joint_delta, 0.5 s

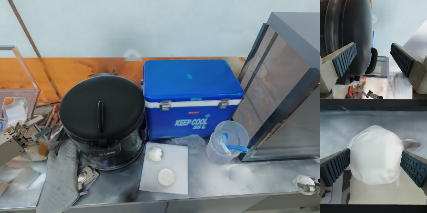R joints 51 63 39 110 -93 -40 51, 306 -621 70, 53 0 -85, 0 -100 0, 70. L joints -101 33 133 -79 138 75 15, 490 564 410, 75 -66 -5, 7 1 100, 58. Camera 52 180 988, 66 -8 -75, -8 -100 4

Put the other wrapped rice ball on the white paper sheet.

R487533550492492524503495 L500500500500500500500498
